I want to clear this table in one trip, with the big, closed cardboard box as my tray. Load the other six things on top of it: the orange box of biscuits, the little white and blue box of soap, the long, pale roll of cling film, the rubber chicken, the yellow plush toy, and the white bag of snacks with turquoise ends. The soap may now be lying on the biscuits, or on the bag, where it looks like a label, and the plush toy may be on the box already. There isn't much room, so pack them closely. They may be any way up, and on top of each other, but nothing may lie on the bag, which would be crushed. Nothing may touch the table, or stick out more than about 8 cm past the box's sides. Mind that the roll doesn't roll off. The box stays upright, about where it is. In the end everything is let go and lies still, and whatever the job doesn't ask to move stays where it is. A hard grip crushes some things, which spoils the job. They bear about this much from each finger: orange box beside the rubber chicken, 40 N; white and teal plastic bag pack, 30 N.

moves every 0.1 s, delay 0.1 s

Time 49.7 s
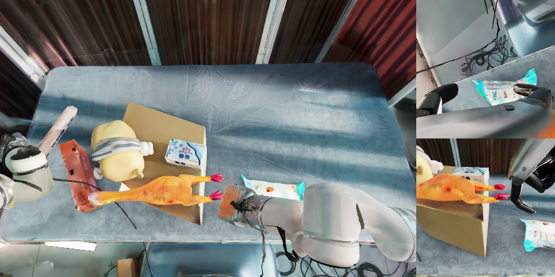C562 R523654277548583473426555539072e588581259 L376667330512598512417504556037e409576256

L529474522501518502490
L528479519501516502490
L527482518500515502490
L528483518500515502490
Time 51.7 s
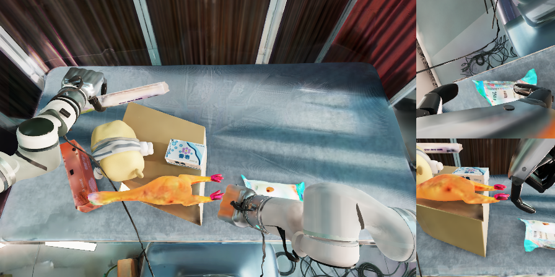C562 R523654277548583473426555539072e588581259 L428645359509599508492493599037e416568257

L528501505499511499490
L531501504499514499490
L529501502499512499490
L527503496497511499490
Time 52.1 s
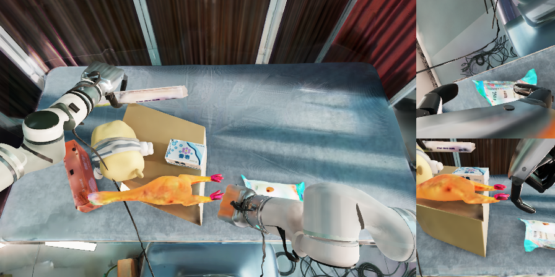C562 R523654277548583473426555539072e588581259 L440645361511599505509494599037e419569259

L531503492496513498490
L527503493496511498490
L524505488495511497490
L524507482493512497490
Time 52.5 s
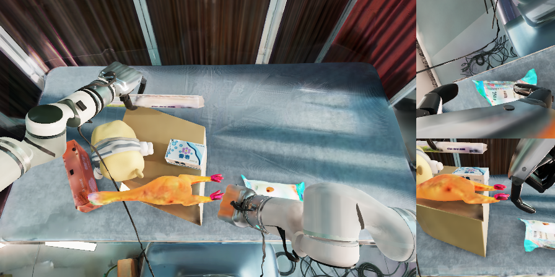C562 R523654277548583473426555539072e588581259 L451646358514599498525499597037e423567259

L521506483494510498490
L517511483494508499490
L515516482494507498490
L514517482494507498490
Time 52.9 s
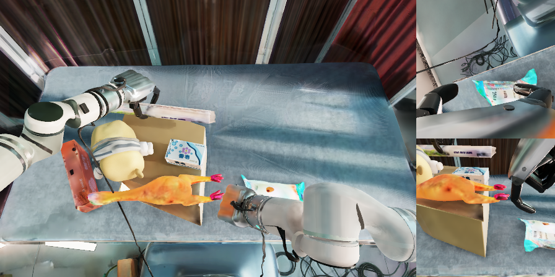C562 R523654277548583473426555539072e588581259 L459650350516598487537506593037e425567260

L512513485495505498490
L507507491497503499490
L502509495
L501513497
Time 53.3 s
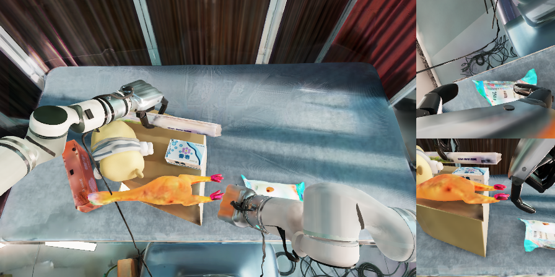C562 R523654277548583473426555539072e588581259 L461653347517597482541509591037e425569261

L501513497
L502510498499501500490
L501509498
L502508498
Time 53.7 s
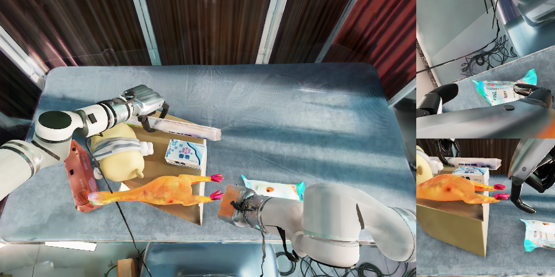C562 R523654277548583473426555539072e588581259 L462657346516597482542510590037e424571261

L501507498
L502506498
L501507499
L501505499499500499519
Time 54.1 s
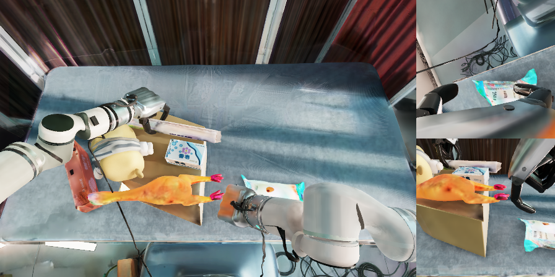C562 R523654277548583473426555539072e588581259 L462660346516597482542510590037e423572262

L500502499499500499519
L500500500499500500515
L500502499499500500506
L500502498
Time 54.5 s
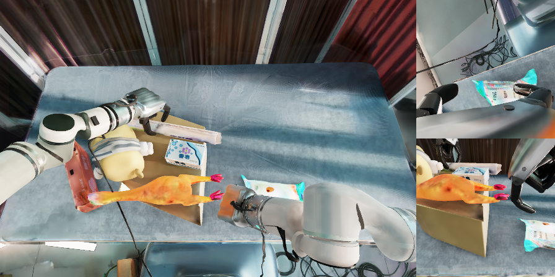C562 R523654277548583473426555539072e588581259 L462659346517597481542510590045e423573262

L501503498
hold
hold
hold
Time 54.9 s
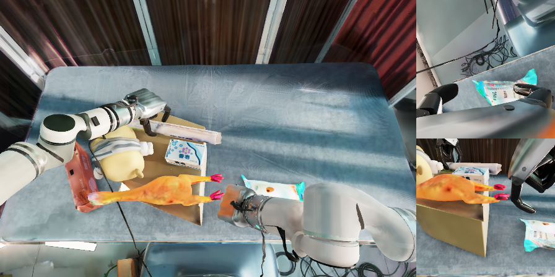C562 R523654277548583473426555539072e588581259 L462660346517597480542511590045e424572262

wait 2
L500487500
L500474500
L494457500503502502525
L488450498504504504525
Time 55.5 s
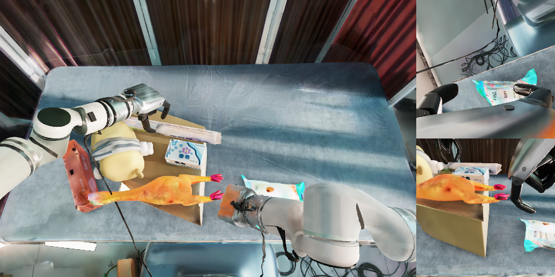C562 R523654277548583473426555539072e588581259 L462651345517597481543511590057e424567259

L477452498506507506513
L469459496508510508505
L465471496508509508500
L468479496508509507500
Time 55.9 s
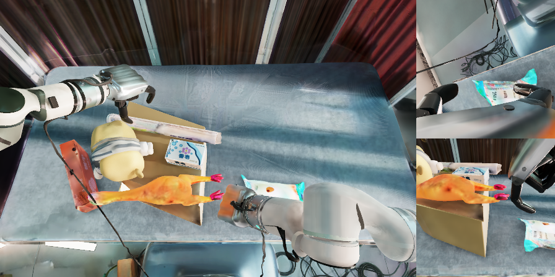C562 R523654277548583473426555539072e588581259 L450633344505599490552506585067e420559253

L476489495505506505500
L475494496505505505500
L470498495506507506500
L464499495506507506500
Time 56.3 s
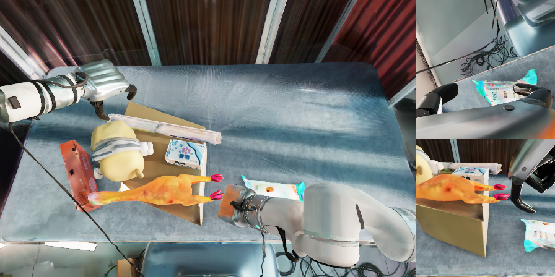C562 R523654277548583473426555539072e588581259 L438631343495600499560504580067e413559248

L477499497503504504500
L479504497503503504500
L473509496505506506500
L465513495505506506500
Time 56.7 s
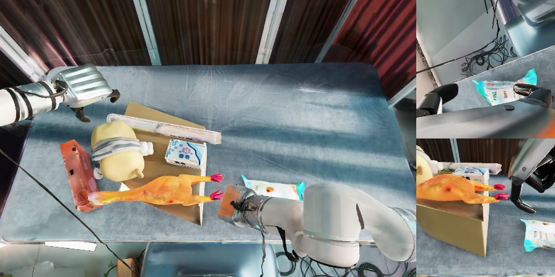C562 R523654277548583473426555539072e588581259 L427633341486599506566504575067e406561246

L479507497504504503500
L482511496503503503500
L478516495505505505500
L471522494505505505500
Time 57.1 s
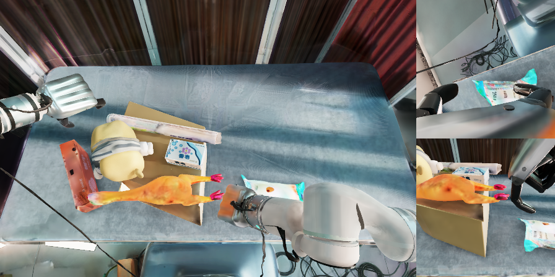C562 R523654277548583473426555539071e588581259 L416637340479597515571504570067e400566244

L483514495502503502500
L485515496502503503500
L481520496505505505500
L475528492505504505500
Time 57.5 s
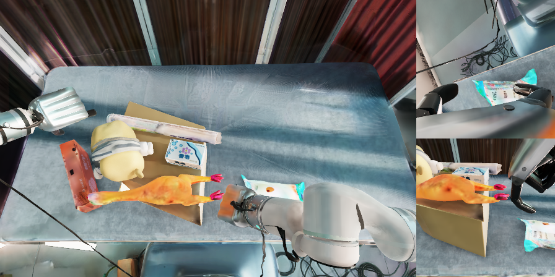C562 R523654277548583473426555539071e588581259 L408645338474594522575505566067e395572242

L485517495503502502500
L488518494503502502500
L485522494505504504500
L481531489504504504500
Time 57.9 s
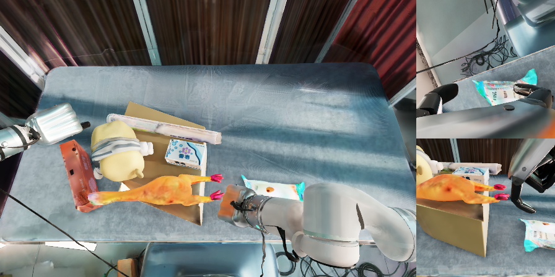C562 R523654277548583473426555539071e588581259 L400654336470591529578506562068e390579239

L488519494503503502500
L491520493503502502500
L489525492505503504500
L487534487504502504500
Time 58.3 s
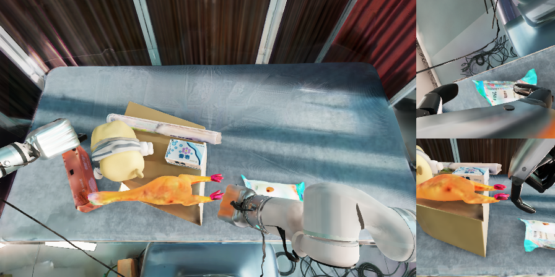C562 R523654277548583473426555539071e588581259 L395664333466587536581507559068e386588237

L492520493503501502500
L493520493503501502500
L492522493505502503500
L494524491502502502500
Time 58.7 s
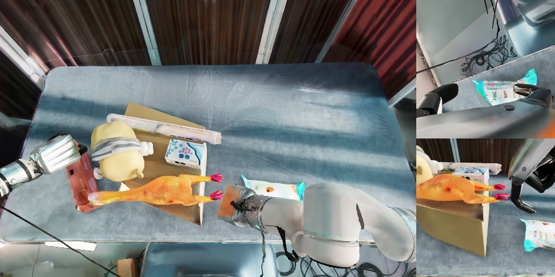C562 R523654277548583473426555539071e588581259 L391674329463583542582507557068e384596234

L496516494502501501500
L497514496503501501500
L497514495502501501500
L499510497
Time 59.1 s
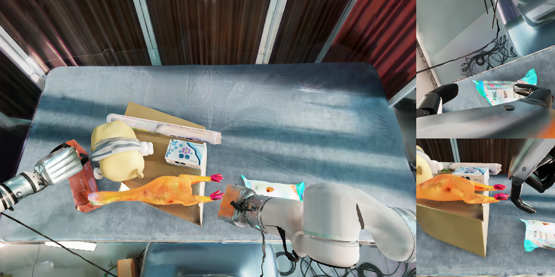C562 R523654277548583473426555539071e588581259 L390681327463581545583507556068e383603232

L499508498501500501500
L499507498
L498507498501500501500
L498506499
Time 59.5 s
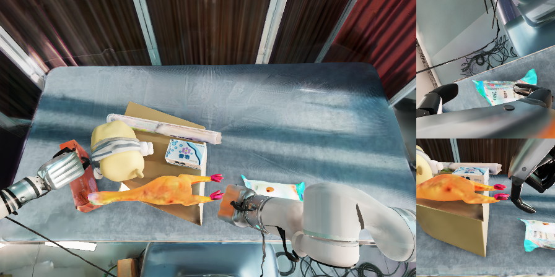C562 R523654277548583473426555539071e588581259 L389684326462580546583508555068e383606231

L499504499
L500503499
L499503499501501501500
L499502499
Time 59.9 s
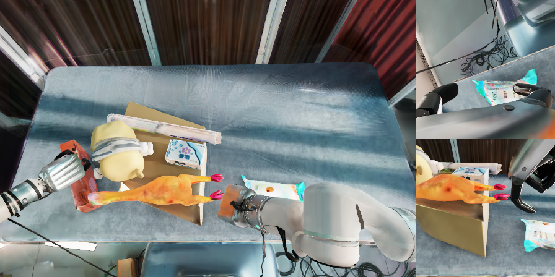C562 R523654277548583473426555539071e588581259 L389686325461579547583508555068e383607231

hold
hold
hold
L499509500501500500500
L499516499
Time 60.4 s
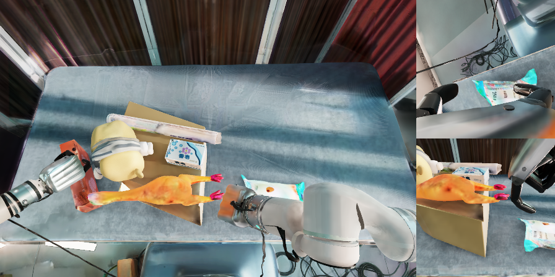C562 R523654277548583473426555539071e588581259 L388687326461579548583508555068e384610231

L500519497501500500500
L500514498
L500511498
L500505499
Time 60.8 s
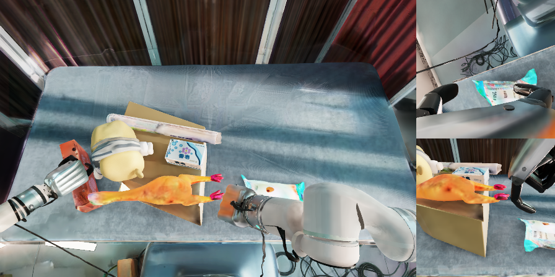C562 R523654277548583473426555539071e588581259 L388694324461578548583507555068e386615231

L500505500
L500506500
L501507500
L501507501
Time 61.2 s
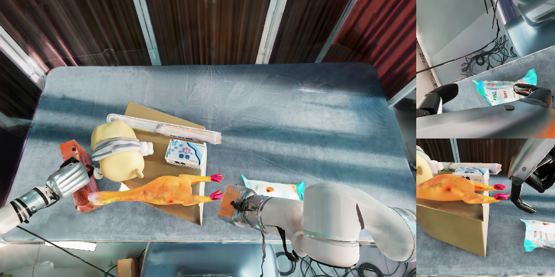C562 R523654277548583473426555539071e588581259 L388696324461578548583507555068e387618232

L501507501
L501504501501500500460
L501500501501500500460
L500499500500500500460
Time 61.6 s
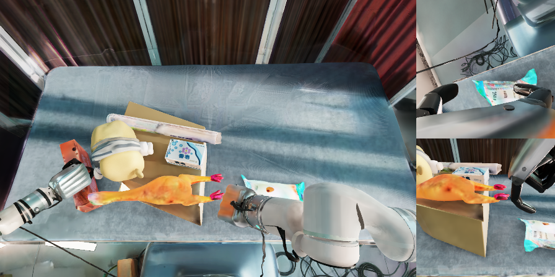C562 R523654277548583473426555539071e588581259 L388698324461578549583507555048e388620232

L500499500500500500460
L499499501500500500460
L499499501500500500460
hold
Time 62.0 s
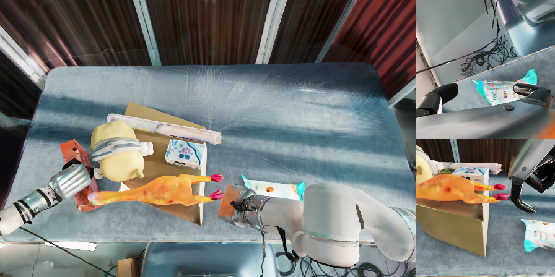C562 R523654277548583473426555539071e588581259 L388698324461578549583507555048e388620232

hold
hold
hold
hold
hold
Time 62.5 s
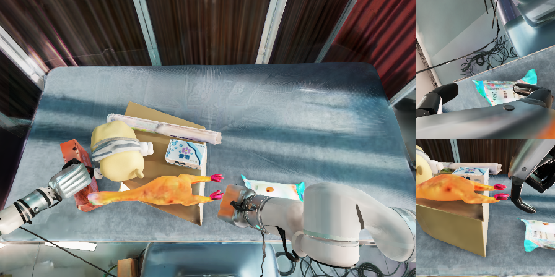C562 R523654277548583473426555539071e588581259 L388698324461578549583507555048e387618232

hold
L498489502500499500490
L497477505500498500490
L491468511501495501490
L489466515502493501490
L489466516502493501490
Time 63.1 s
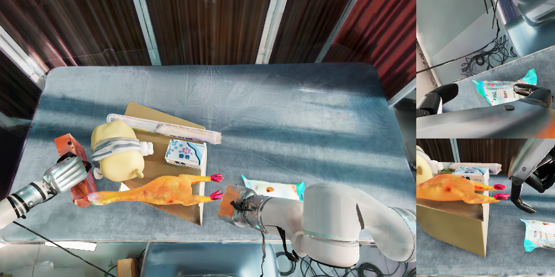C562 R523654277548583473426555539071e588581259 L387687328459578547580507559048e384611231

L493480509501496501490
L494480511501495501490
L494474514501493500490
L492464520502492500490
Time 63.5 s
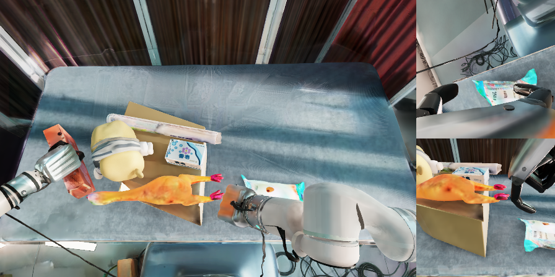C562 R523654277548583473426555539071e588581259 L385678333455577544575507565048e383604230

L494476513501494501490
L497476513501495501490
L498472515501493500490
L498464520502492501490
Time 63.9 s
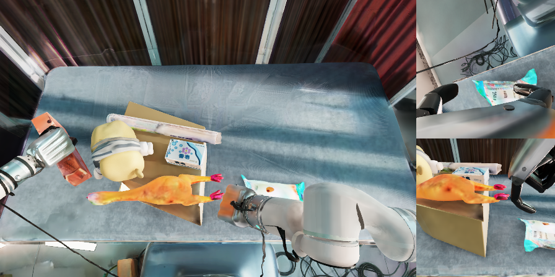C562 R523654277548583473426555539071e588581259 L383667338451577540569506572048e382597231

L499476513501494501490
L500476513501494501490
L503473515501492500490
L505466518502491500490
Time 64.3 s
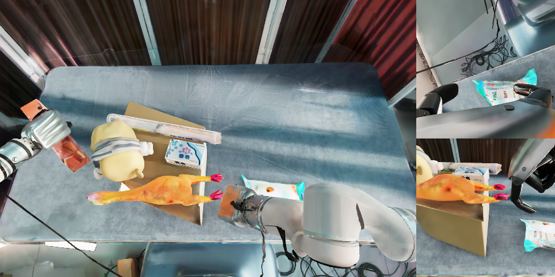C562 R523654277548583473426555539071e588581259 L384656344447577536561506579048e384590233

L503476512501494500490
L505476513501494501490
L508475514501491501490
L513469518502491501490
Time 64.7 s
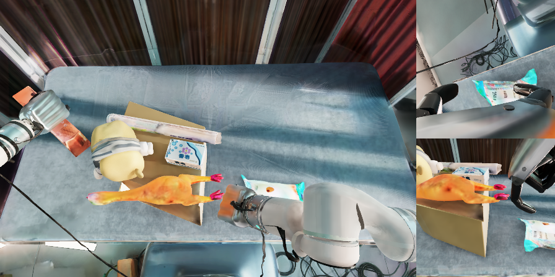C562 R523654277548583473426555539071e588581259 L387646350444577531552504585048e388583237

L507479512501494501490
L509481512501493501490
L513479514501490500490
L519475518502491500490
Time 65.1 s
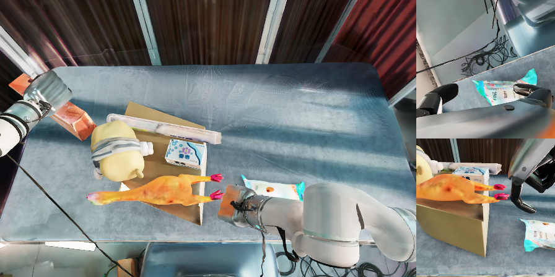C562 R523654277548583473426555539071e588581259 L393637356441577525542503591048e395576244

L520479517502490500490
L521482517502489500490
L526484518502489500490
L518490512501492500490
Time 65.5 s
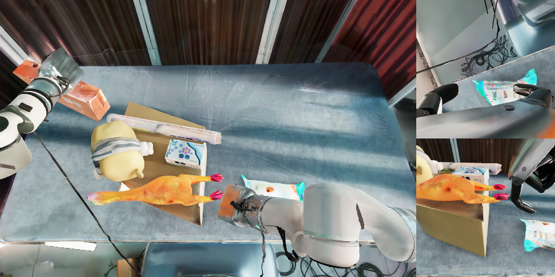C562 R523654277548583473426555539071e588581259 L403629364439577519528499596048e406572253

L520494509501493500490
L523496510501490500490
L534495512501491500490
L522498507501494500490
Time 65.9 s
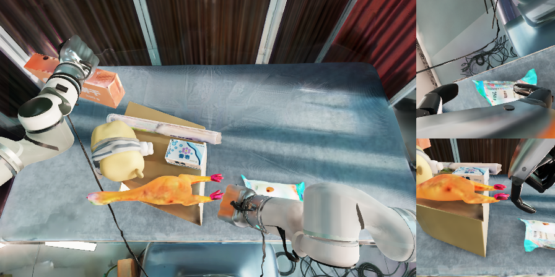C562 R523654277548583473426555539071e588582259 L414627368438577513517498598048e419572260

R501509497499495499500 L520501502500495500490
R502518494498491497500 L524503500499493501490
R502522491497490497500 L536505501499494500490
R501514494499493498500 L524504500500496500490
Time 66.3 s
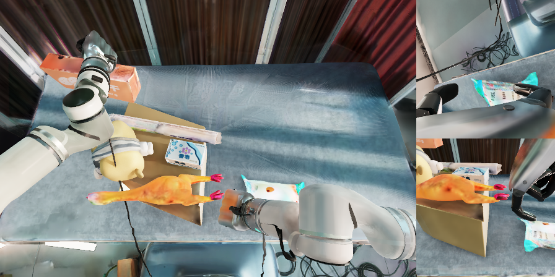C562 R524660275554581477424558530071e587585260 L425628369437577507510499600048e430575265

R501516494499492498500 L518504497500497500490
R501523494498488497500 L518504495499496501490
R502529493497486496500 L528510493498497500490
R501530496498486496500 L530513492498497499490
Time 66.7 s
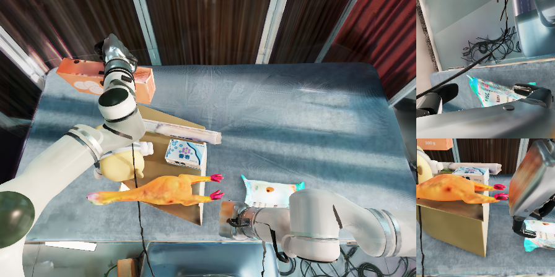C562 R525668273561578486423562516071e586590262 L434631367437578504505500600048e440579267

R500519497499492498500 L517508495
R499516498499492498500 L513508495499498500490
R499518501499489497500 L511509494499497501490
R499516499499491497500 L514510495
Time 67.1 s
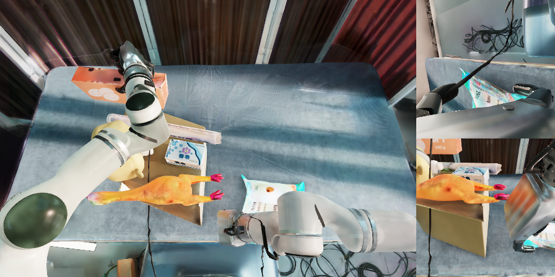C562 R525677272566575494425566504071e584596264 L442635365438578500503502600048e446582267

R498513501500493498500 L509508496
R497512502500493498500 L505507497
R498510501500494498500 L504507497499499501490
R498508501500495499500 L503505498
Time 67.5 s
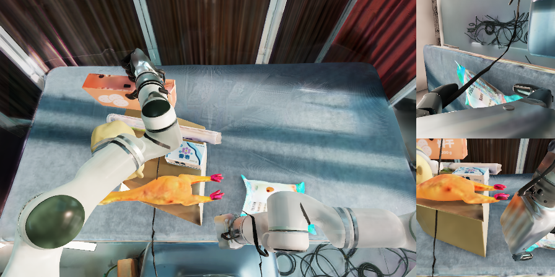C562 R524681273568573501427568496071e581599265 L446639364438578499502503600048e450585267

R498507502500495499500 L501505498
R498507502500495499500 L501506499
R498507501500495499500 L500506499
R498507501500496499500 L500506499
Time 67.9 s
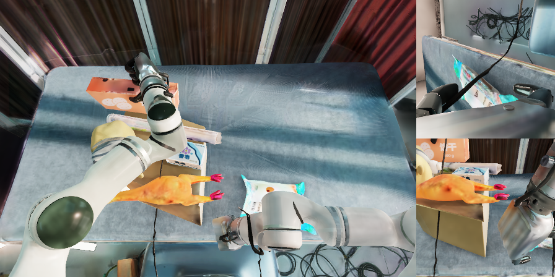C562 R524684274569572506429570491071e580601266 L447642363438579499502503600048e452586268

R498504501 L498502500
L497500500
L496498500
L497498500
